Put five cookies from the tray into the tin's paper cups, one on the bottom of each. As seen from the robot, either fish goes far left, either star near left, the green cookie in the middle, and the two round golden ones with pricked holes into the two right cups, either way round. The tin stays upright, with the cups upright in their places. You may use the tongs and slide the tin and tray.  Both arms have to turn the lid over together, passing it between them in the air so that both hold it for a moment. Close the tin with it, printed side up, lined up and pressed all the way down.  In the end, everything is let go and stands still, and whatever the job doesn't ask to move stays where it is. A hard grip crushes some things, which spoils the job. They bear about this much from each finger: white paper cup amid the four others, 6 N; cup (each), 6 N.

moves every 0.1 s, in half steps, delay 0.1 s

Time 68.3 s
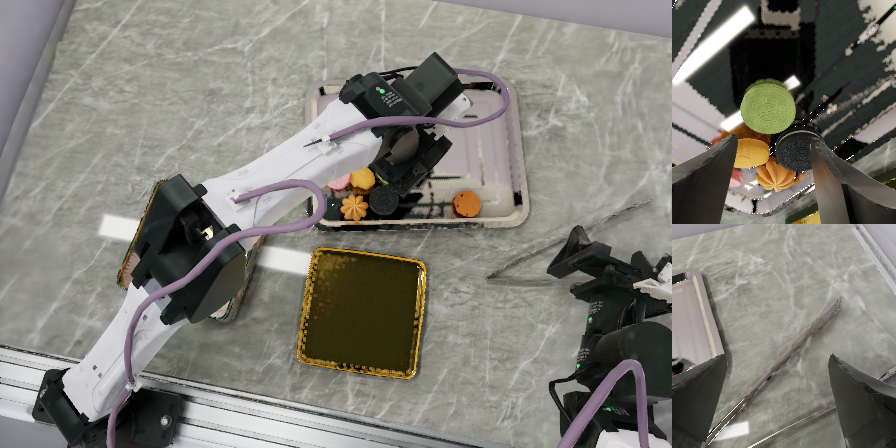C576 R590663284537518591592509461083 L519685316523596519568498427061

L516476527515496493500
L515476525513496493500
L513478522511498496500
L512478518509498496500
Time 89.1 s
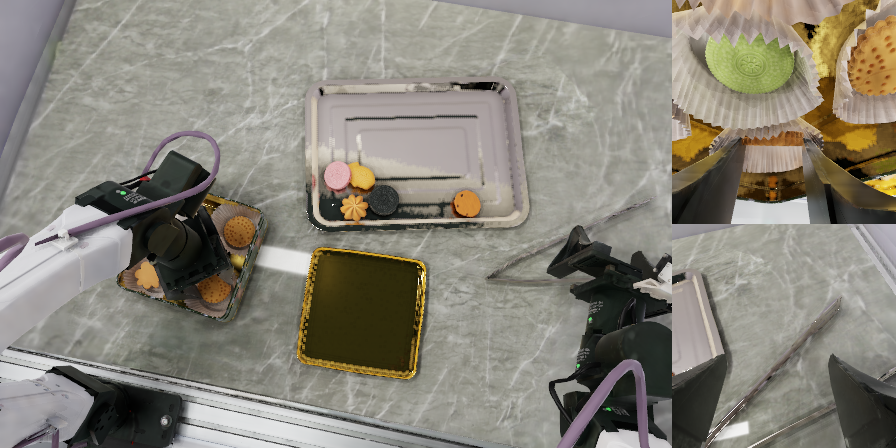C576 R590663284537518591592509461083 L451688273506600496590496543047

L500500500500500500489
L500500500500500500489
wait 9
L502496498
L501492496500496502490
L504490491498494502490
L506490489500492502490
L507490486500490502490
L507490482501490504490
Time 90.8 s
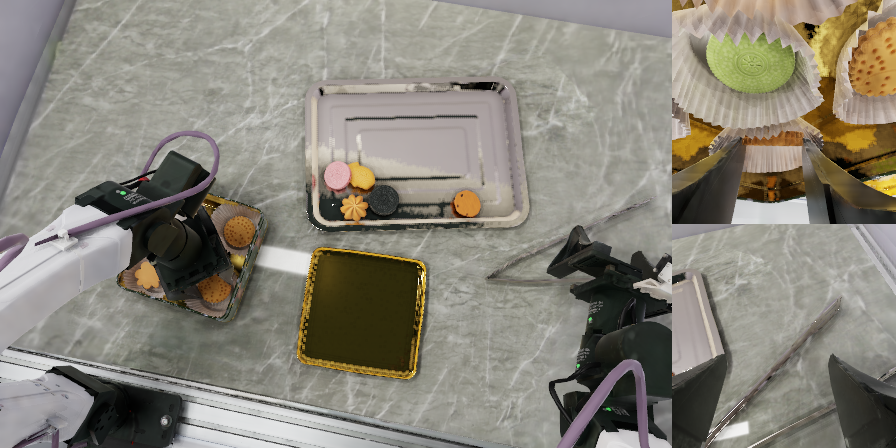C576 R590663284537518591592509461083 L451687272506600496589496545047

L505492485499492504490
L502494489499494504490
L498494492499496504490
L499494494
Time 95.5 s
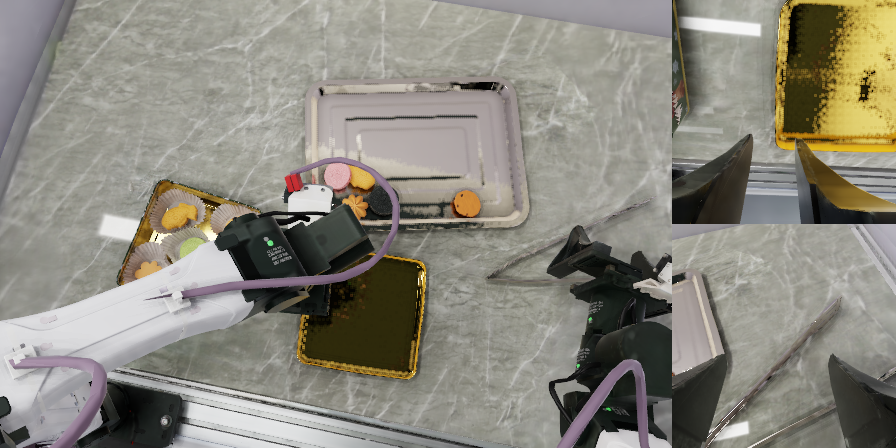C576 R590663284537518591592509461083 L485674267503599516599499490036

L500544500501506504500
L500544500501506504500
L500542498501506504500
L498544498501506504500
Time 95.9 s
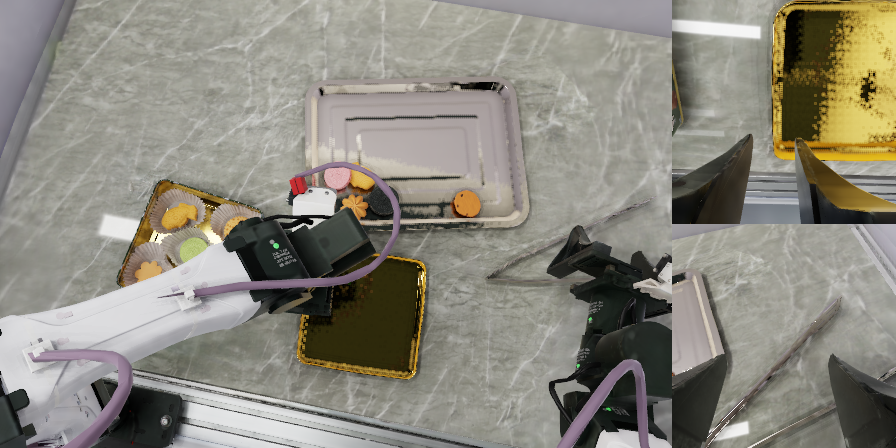C576 R590663284537518591592509461083 L486677267503599517599499488036

L498538498501504504500
L498532498501504504500
L498526498499504504500
L495524497499504504500
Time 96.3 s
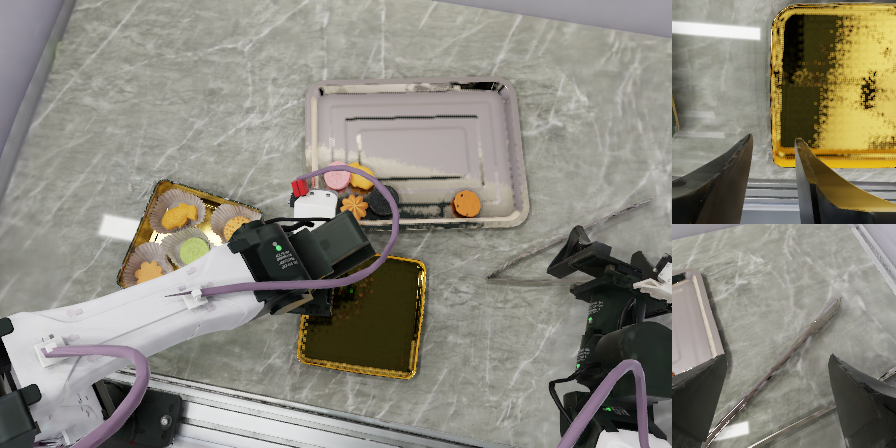C576 R590663284537518591592509461083 L486679267504598517599498488036

L495524495499504506500
L495522495499504504500
L497514496
L500504500
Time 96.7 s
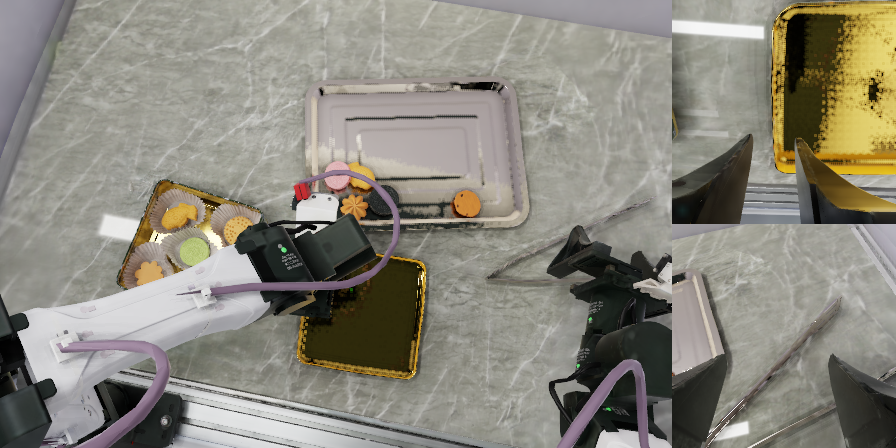C576 R590663284537518591592509461083 L486682267502599517599500487036

hold
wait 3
L500512502
L500526502
L500536502
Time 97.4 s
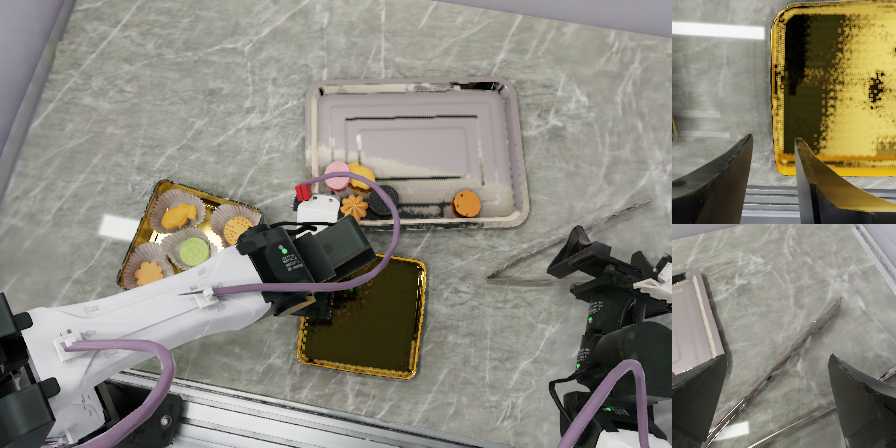C576 R590663284537518591592509461083 L486683267502599517599500486036

L498540500
L500532502
L503526504
L503518504
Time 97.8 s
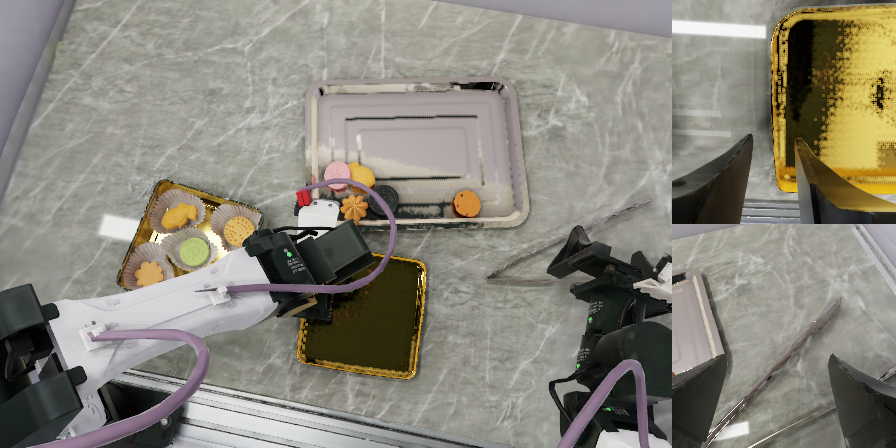C576 R590663284537518591592509461083 L486688267502599516599501486036

L503514504
L500508502
L500506502
L498504500
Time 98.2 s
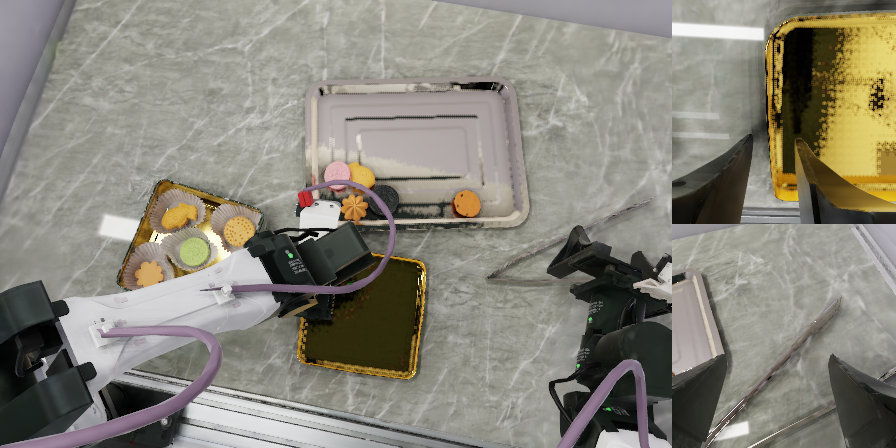C576 R590663284537518591592509461083 L486690267503599517599500486036

L496504501
L496504501500500502465
L496504501500500502465
L498502500500500500477
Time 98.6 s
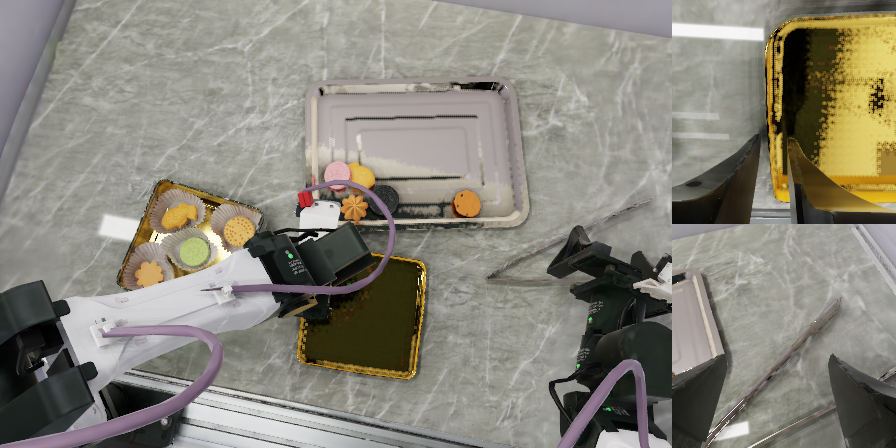C576 R590663284537518591592509461083 L486690267502599517599500486013

hold
hold
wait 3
R498480498500492502463 L500476498504500499500
R495460495500486502463 L500452498510502498500
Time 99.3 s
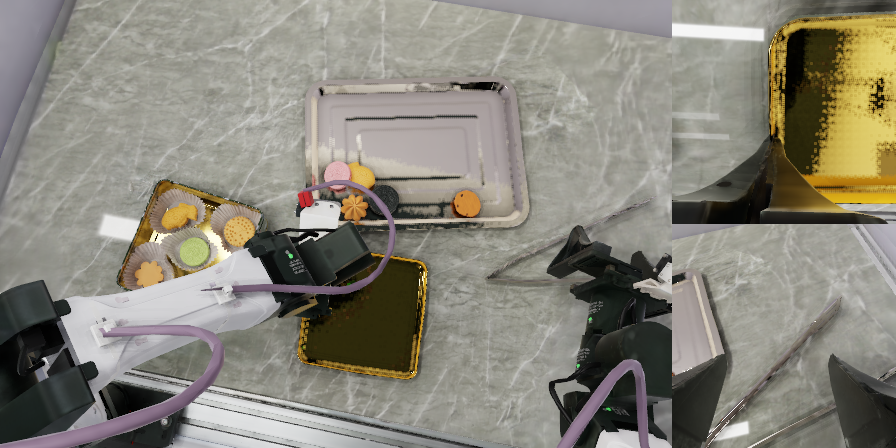C576 R590663284537518591592509461078 L486690267502598517599500486002

R490422492503472504473 L497410507523504493500
R482390492503458505500 L497370517534506489500
R470386492499448506500 L497354527546508484500
R454402487493438508500 L500358537550508484500
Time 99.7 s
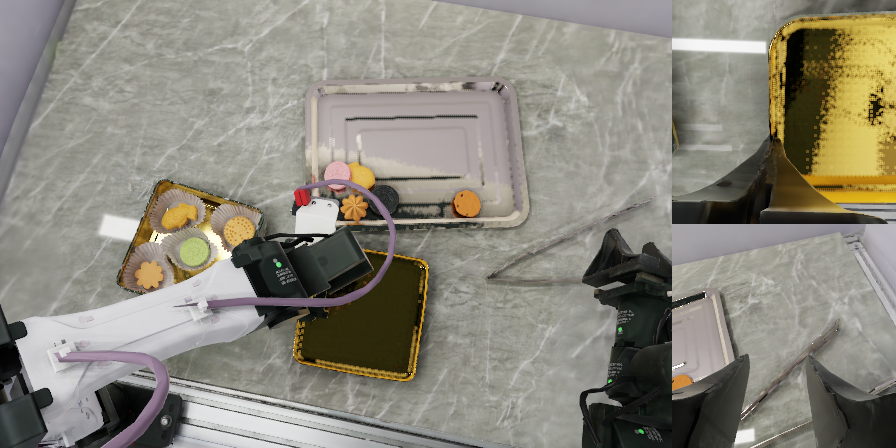C576 R591648283529511595595512470046 L485681268505596526599499483002

R431442484486432509500 L499378545554508483500
R420464480482430510500 L500394549554508485500
R406474479484430511500 L501404553556508482500
R401470476490430510500 L501410555557510480499
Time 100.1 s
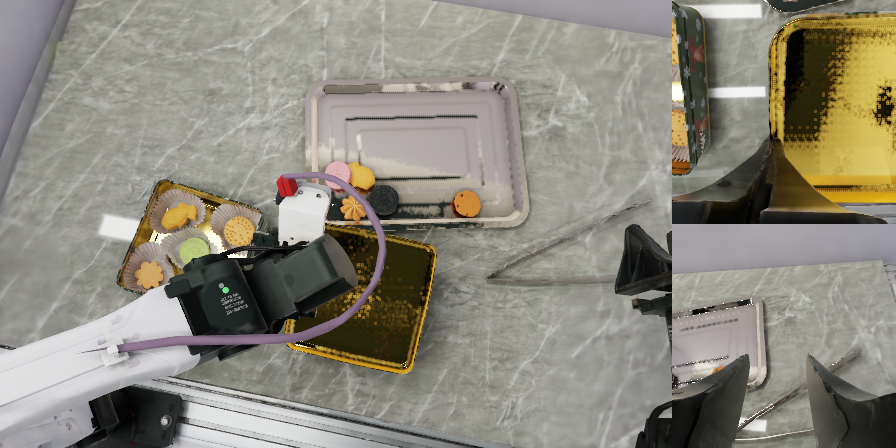C576 R586635281504512599599514494046 L484666273513587547597497478002

R397474475496432509500 L504412558559510480500
R394478473500434508500 L511408561561510477500
R390484472502436508500 L515404562562510473500
R388486472504436509500 L517400562561510471500
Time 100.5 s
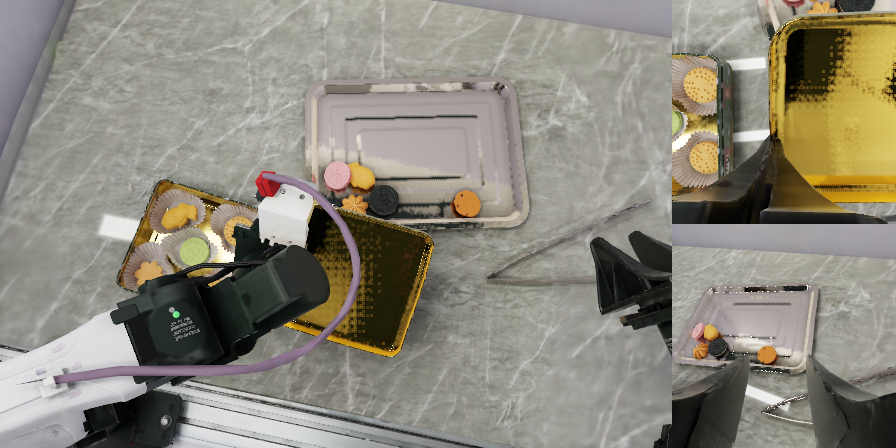C576 R573632279475514596596520522046 L481659279520573565596499471002

R382488472506436509500 L517396562563510470500
R382492472506436509500 L517390564563510469500
R382498473504438511500 L519386563565510468500
R387506477502438512500 L515382564564508466500
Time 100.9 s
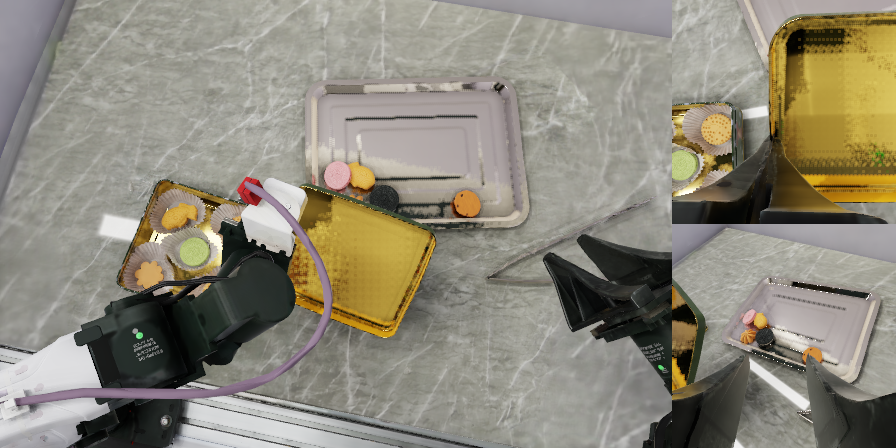C576 R560630276452510587587521545046 L481653284530557577593500464002

R392514482500440512500 L513378565564508466500
R403512485500446510500 L514378558560508465500
R424508489500458508500 L514388546550506467500
R437504493502464508500 L519398533541508469500
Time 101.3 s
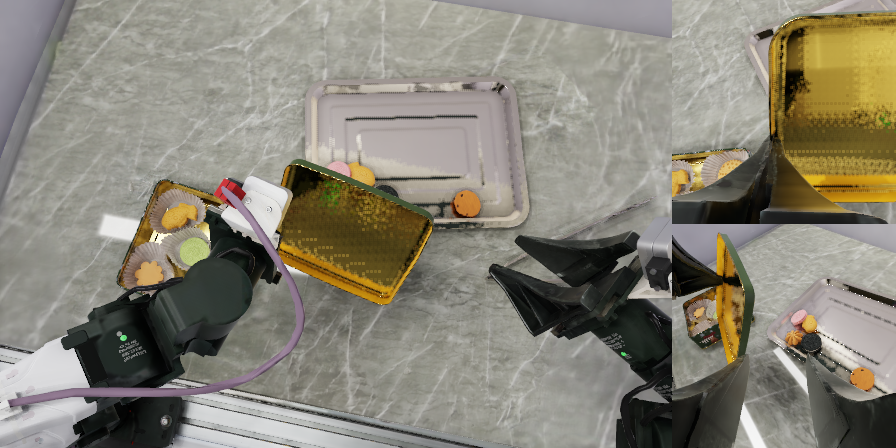C576 R542631275427506568567524570046 L480645292536533587592504460002

R448502496502468508500 L521408522531508473500
R453500498501470506500 L518418517525508474500
R456498497501474506500 L517428513522508477499
R462492496503478505500 L514436509518508478500
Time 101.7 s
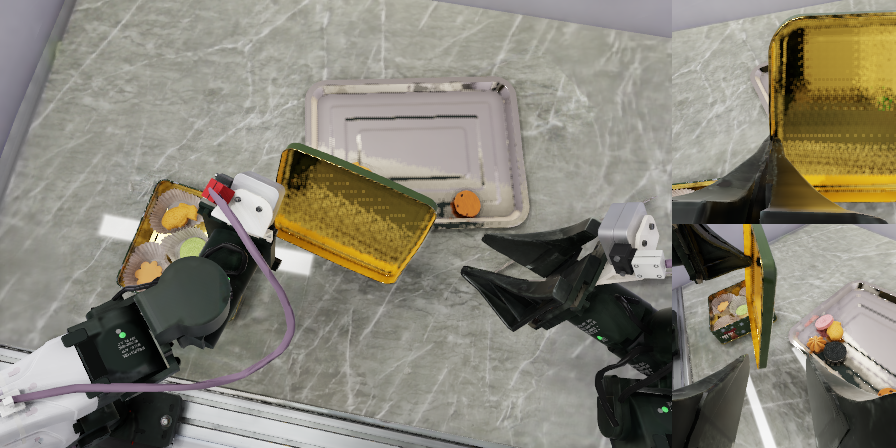C576 R535633275418504558556526578046 L481639296539521590591505459002

R467488499505480503500 L514440507516508478500
R472488502503482504500 L513442505514508479500
R474488503503482504500 L513442505514508479500
R475484505503482504500 L513444505514508481500
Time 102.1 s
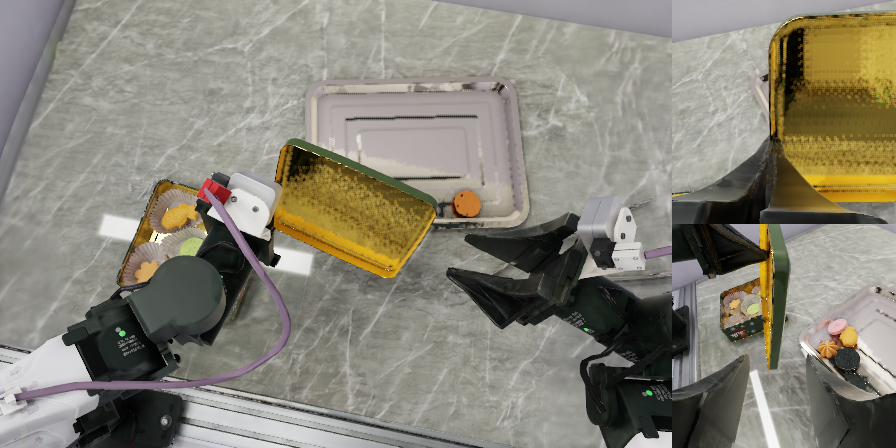C576 R532633275414502551550527582046 L481638297540518590591506459002

R476484503505484503500 L513444503514506481500
R482484500502488502500 L513446503512506481500
R487484499502490502500 L513448501510506480499
R489486498502492502500 L513450501510506481500
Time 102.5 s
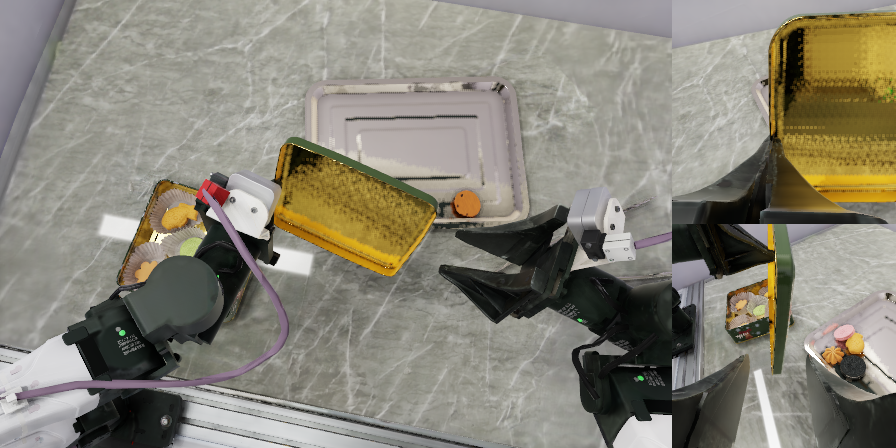C576 R529633276412501547546526585046 L481637297541516590591506458002

R491488498500494502500 L513450501508506482500
R492490500 L511454502508504482500
R494492499 L509462502507504486500
R496494501 L506472501504502489500
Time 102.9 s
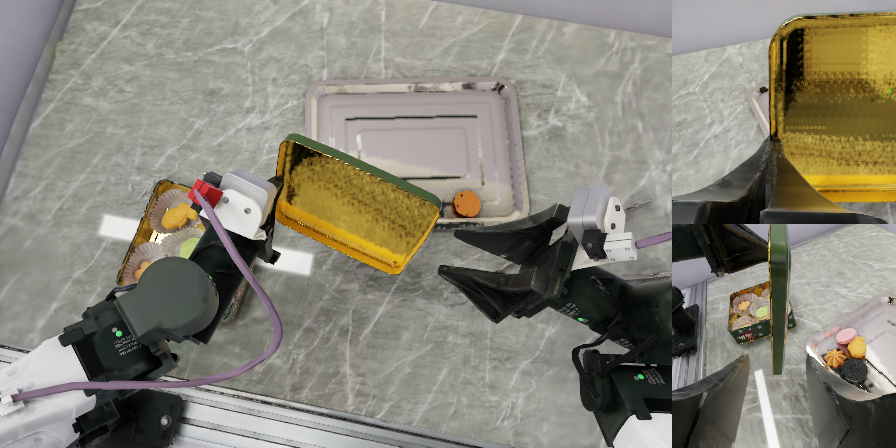C576 R529632276411500546544526586046 L482634297543512590590503457002

L504482501501500494500
L502490502
L502492502
L502492502
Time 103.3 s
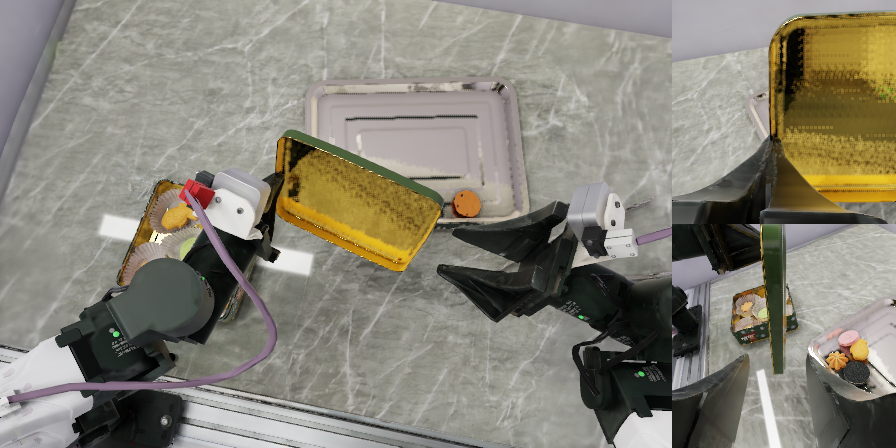C576 R528631276411500545543526586046 L482632297543509590590501456002

L502496502
hold
L500506500
L500508498
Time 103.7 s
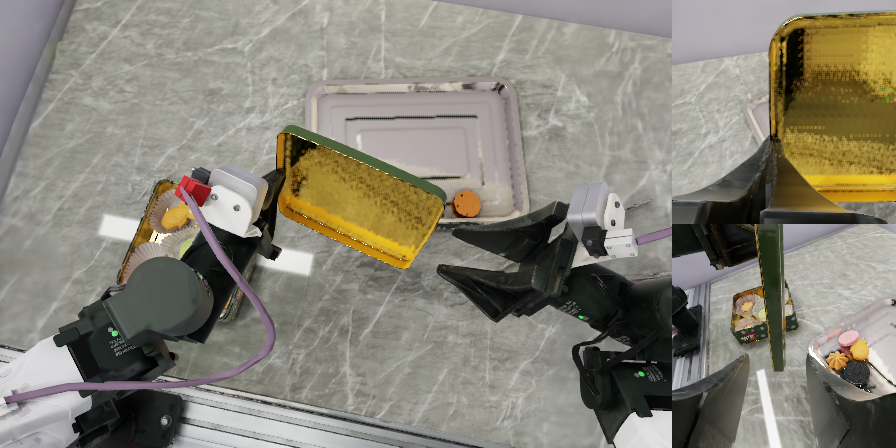C576 R528631276411500545543526586046 L483630297543508590590499457002

L500508498
L500506500
L500504500
hold
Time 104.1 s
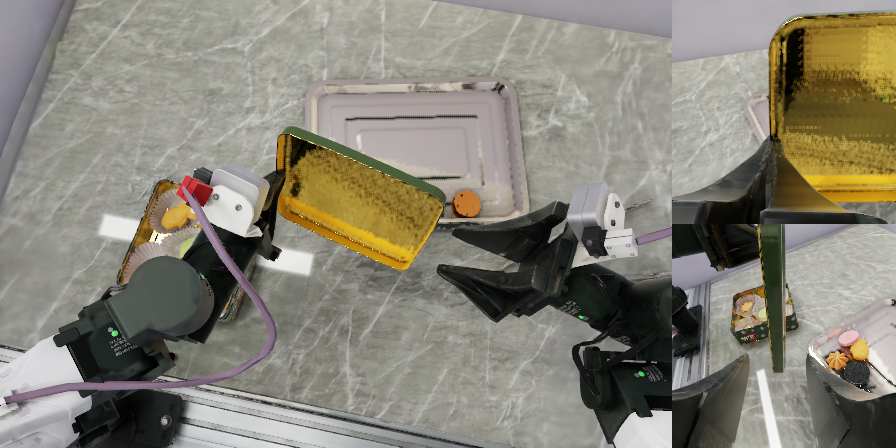C576 R528631276411500545543526586046 L483631297543509590590500457002

hold
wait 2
R487504505500498500500
R474506512500496500500
R461506518
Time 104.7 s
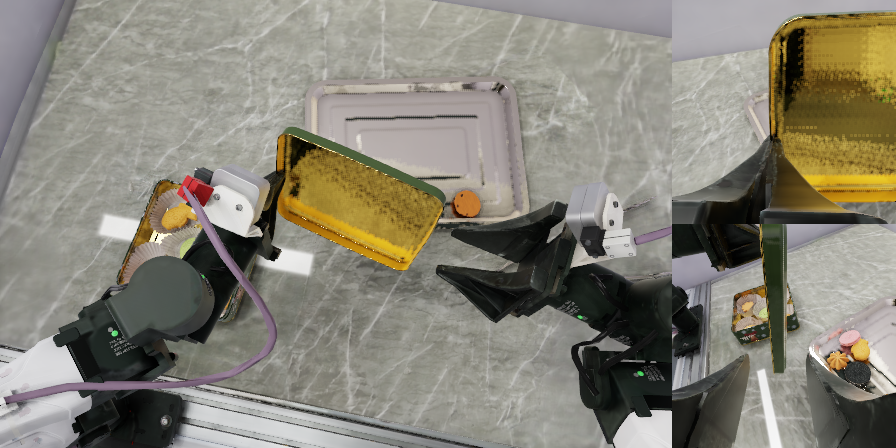C576 R527631276410500543542527587046 L483631297543509590590500457002

R460500525
R467492527506504501500
R474488530508506500500
R487488525508508500500
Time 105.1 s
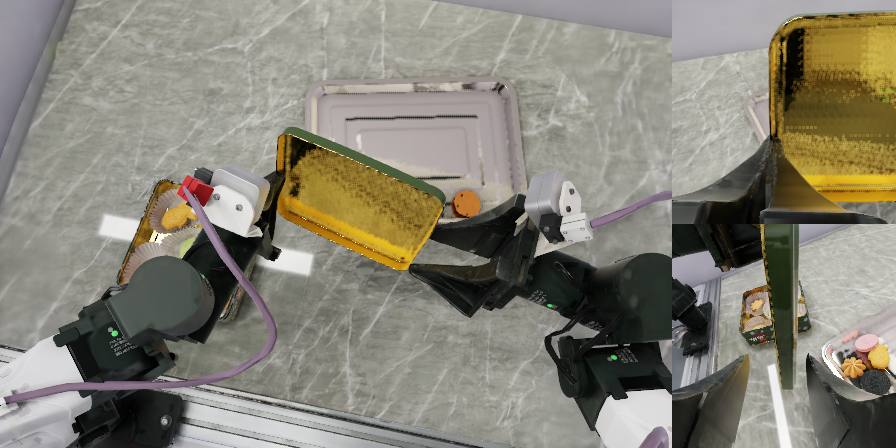C576 R520633277408502539538529588046 L483631297543509590590500457002

R496490521508508500500
R503490514508508500500
R504490511508506500500
R502490512508506500460
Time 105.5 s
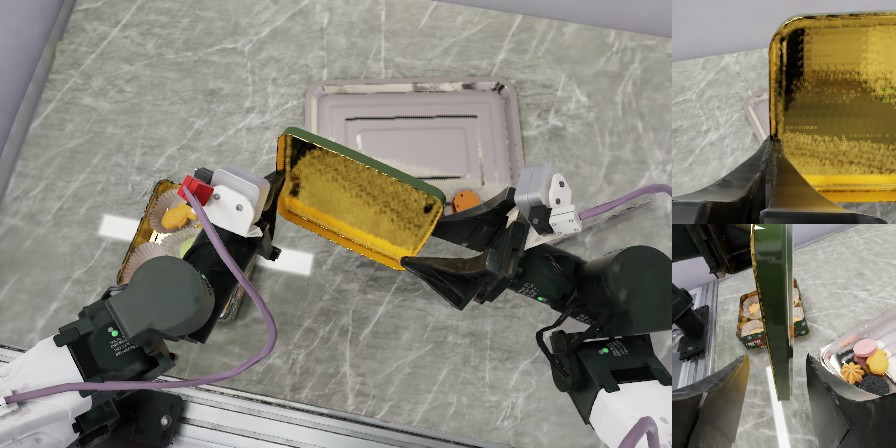C576 R519633279408502540539529587046 L483631297543509590590500457002

R502490510508506500460
R502492510508504500466
R501494504506500501485
R500494502504500501485
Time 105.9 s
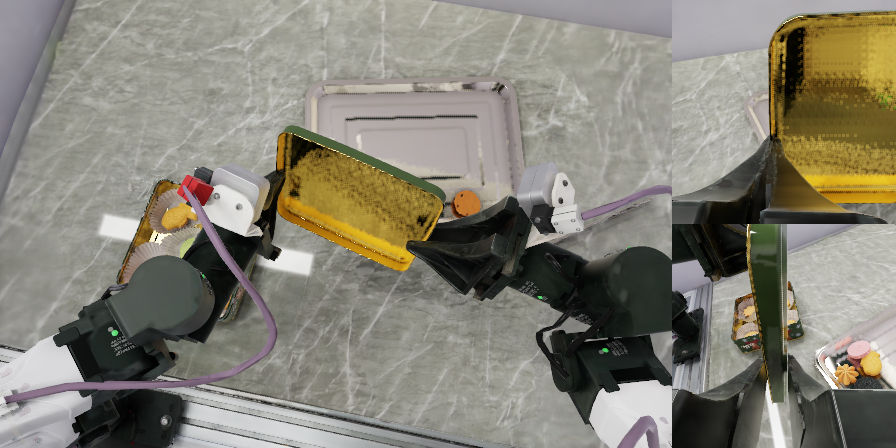C576 R519633280409501542541528587016 L483631297543509590590500457002

R500494500504500501485
R500494500
R500494500
R500496500
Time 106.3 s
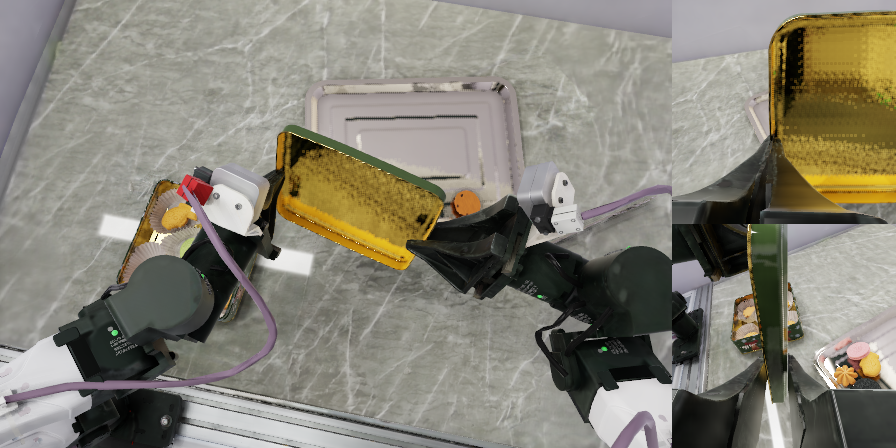C576 R519633280409501542541527587016 L483630298543509590590500457002

R500496500
L500504498
L500504498
L500506498500500502526
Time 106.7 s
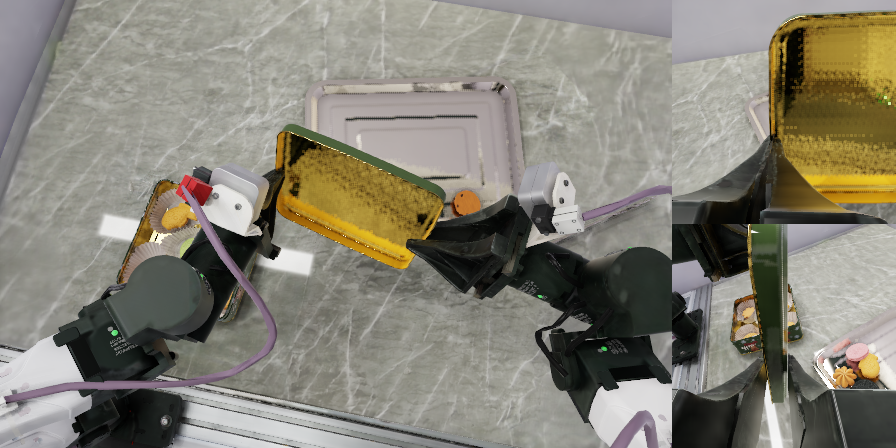C576 R519632280409500542541527587016 L483630298543508590590500457002

L500506498498500502526
L500506498498500502522
R502508498 L498506500
R501510496492500500490 L498506500
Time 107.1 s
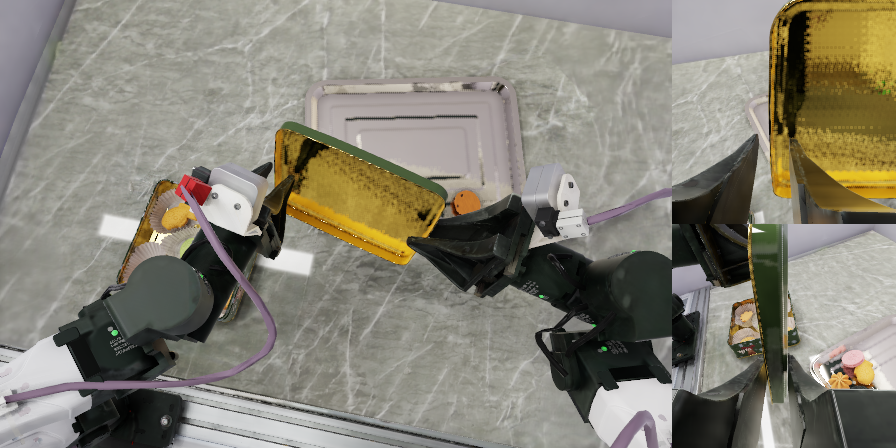C576 R519631280409498542541523588016 L483630298543508590590500457027

R501512496492500500490 L500506500
R501512496492500500490 L500506498
R499510496492500500490 L486498480
R502508498494500499490 L471492461
